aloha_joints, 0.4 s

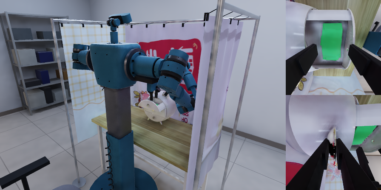R joints 146 -94 49 87 58 -101 -26, 464 -79 270, 0 53 -85, -100 0 0, 12. L joints 11 111 -8 -78 -78 100 -10, 353 -31 259, -1 0 -100, -100 -6 1, 60. Camera -692 -782 750, 72 60 -34, 64 -77 0
[0.193, 1.936, -0.144, -1.354, -1.356, 1.739, -0.179, 0.84, 2.549, -1.638, 0.864, 1.518, 1.016, -1.759, -0.460, 0.17]

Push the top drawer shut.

[0.114, 1.928, -0.224, -1.528, -1.459, 1.827, -0.343, 0.84, 2.549, -1.638, 0.864, 1.518, 1.016, -1.759, -0.460, 0.11]
